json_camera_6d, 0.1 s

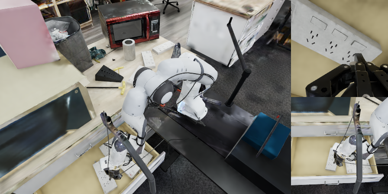R -218 510 1086, -27 77 58, 87 45 -20, 0. Camera 921, 0 -65 -76
{"arm": {"position": [-0.218, 0.510, 1.086], "rotation": [0.415, -0.456, 0.787, 0.870, 0.453, -0.197], "gripper": 0.000}}

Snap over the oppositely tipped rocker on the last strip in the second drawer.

{"arm": {"position": [-0.219, 0.512, 1.087], "rotation": [0.416, -0.455, 0.788, 0.867, 0.459, -0.193], "gripper": 0.000}}
